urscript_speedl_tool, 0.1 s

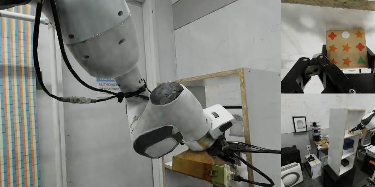R 238 204 549, 54 64 54, -70 -1 71, 59. Camera 237, 0 -4 100, 100 7 0

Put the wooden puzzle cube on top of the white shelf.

speedl(in_tool([0.021, 0.022, -0.143, 0.00, 0.00, 0.00]), a=5)
rq_move(198)
